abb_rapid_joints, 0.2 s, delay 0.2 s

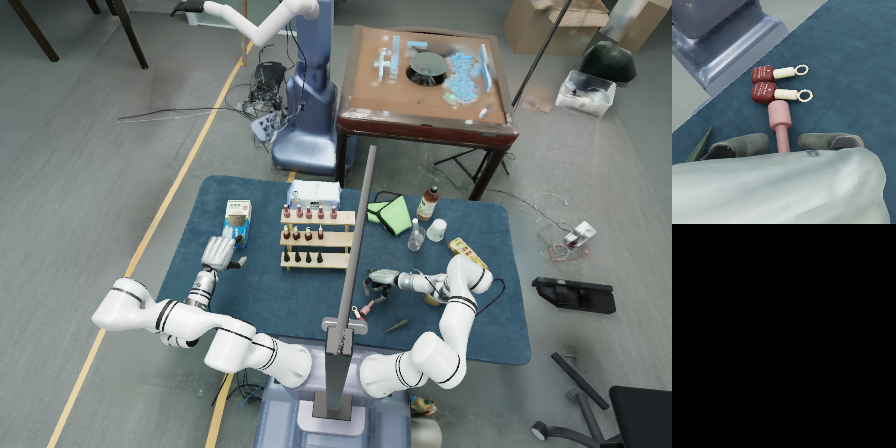R joints 67 -82 -17 -72 -104 40 59, 313 -115 41, -64 36 -67, 66 70 -25, 28, tips -3 99 122, -12 127 142, -19 82 91, -37 86 78, -52 84 64. L joints -14 -45 8 -124 86 93 17, 323 333 304, 46 -39 -79, 89 23 40, 28, tips -31 93 118, -27 117 154, -7 83 92, 3 93 75, 22 92 73. Camera -185 -1 1327, 54 4 -84, 10 -99 2
T_ROB_R: MoveAbsJ [66.7,-82.1,-17.2,-72.2,-104.0,40.1,58.7], vmax, fine, tool0;
T_ROB_R: g_MoveTo 28.2;
T_ROB_R: Set_thumb [-3.0,99.4,121.8];
T_ROB_R: Set_index [-11.9,126.9,142.2];
T_ROB_R: Set_middle [-18.7,81.8,90.6];
T_ROB_R: Set_ring [-37.4,86.1,78.0];
T_ROB_R: Set_little [-51.5,83.7,64.0];
T_ROB_L: MoveAbsJ [-14.2,-45.0,8.4,-124.4,86.1,93.2,17.0], vmax, fine, tool0;
T_ROB_L: g_MoveTo 27.7;
T_ROB_L: Set_thumb [-30.5,92.7,118.0];
T_ROB_L: Set_index [-27.0,116.8,153.5];
T_ROB_L: Set_middle [-7.3,82.5,92.4];
T_ROB_L: Set_ring [2.7,92.8,75.0];
T_ROB_L: Set_little [21.6,92.4,72.7];

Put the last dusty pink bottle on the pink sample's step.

T_ROB_R: MoveAbsJ [64.7,-85.0,-17.0,-70.2,-103.5,40.2,56.7], vmax, fine, tool0;
T_ROB_R: g_MoveTo 27.7;
T_ROB_R: Set_thumb [-2.8,100.0,121.0];
T_ROB_R: Set_index [-11.9,126.1,141.9];
T_ROB_L: g_MoveTo 31.4;
T_ROB_L: Set_thumb [-30.4,93.1,117.3];
T_ROB_L: Set_index [-26.7,115.9,153.1];
